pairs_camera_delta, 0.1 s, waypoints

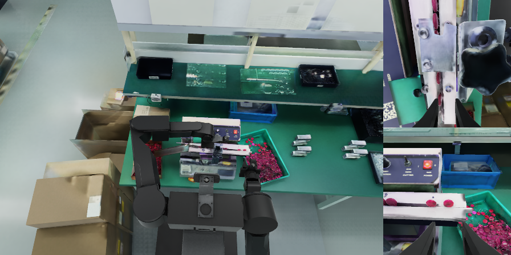R 301 176 1278, 3 -68 73, 100 4 0, 28. L 91 95 1295, 8 45 89, -10 89 -45, 17. Camera 1502, 1 -51 -86

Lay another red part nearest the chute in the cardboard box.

R: position x=+0 y=+1 z=+0 rotation rx=-0.2 ry=-0.1 rz=-0.1 grip=+1 | L: position x=+0 y=-9 z=+21 rotation rx=-4.0 ry=-0.7 rz=-1.3 grip=+1
